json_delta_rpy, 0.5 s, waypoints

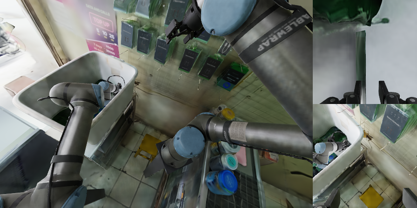R 370 -353 435, 48 3 -88, 2 -100 -2, 88. L 784 -161 -281, 46 -48 -75, 52 -54 66, 28. Camera -59 -40 663, 49 -36 -80, -37 -91 19

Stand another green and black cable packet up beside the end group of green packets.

{"right": {"rotation": {"roll": 0.1, "pitch": -0.2, "yaw": 0.1}}, "left": {"position": {"x": 3.0, "y": -3.4, "z": -6.0}, "rotation": {"roll": 4.9, "pitch": 4.8, "yaw": 0.2}}}
